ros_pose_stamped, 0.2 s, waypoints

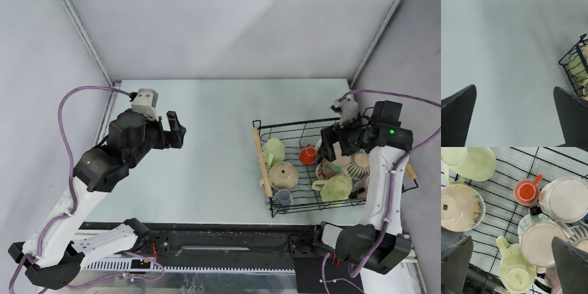R 261 -318 240, 57 36 -74, 50 -87 -3, 85. L 250 171 349, 88 -28 -39, -22 -96 19, 85. Camera -174 -3 966, 51 4 -86, 2 -100 -3
right_pose: {position: {x: 0.2612, y: -0.3184, z: 0.2400}, orientation: {x: -0.902, y: -0.235, z: -0.346, w: 0.110}}
right_gripper: {position: 0.0846}
left_pose: {position: {x: 0.2499, y: 0.1708, z: 0.3492}, orientation: {x: 0.831, y: -0.041, z: 0.536, w: 0.140}}
left_gripper: {position: 0.0846}

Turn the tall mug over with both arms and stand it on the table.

right_pose: {position: {x: 0.2609, y: -0.3356, z: 0.2233}, orientation: {x: -0.887, y: -0.291, z: -0.337, w: 0.120}}
